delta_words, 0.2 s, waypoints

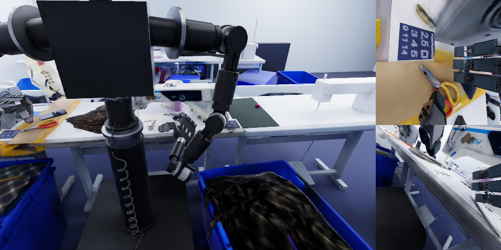R -116 572 979, -78 51 35, -56 -34 -75, 114, tips -110 -43 143, -160 -172 130, -135 -194 129, -111 -215 116. L -926 561 1053, 5 100 7, -68 -2 73, 48, tips -112 63 133, -112 117 132, -88 135 131, -66 157 125. Camera 621, 0 49 87, 100 0 0

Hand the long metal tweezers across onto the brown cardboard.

R right 5 near 9 tipnear 1 close 1t500500500i500500500m500500500r500500500 L right 1 down 2 tipaway 0 close 1t500500500i500500500m500500500r500500500
